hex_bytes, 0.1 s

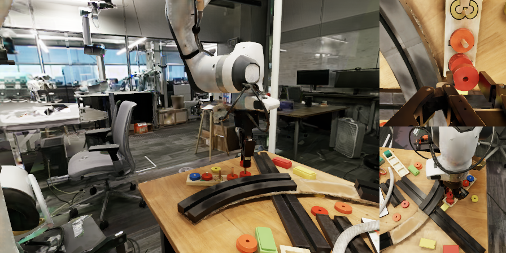R 169 261 610, 0 100 0, 8 0 100, 35. Camera 338, -1 23 97, 100 3 0

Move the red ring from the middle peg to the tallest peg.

7FC805824800800800B39
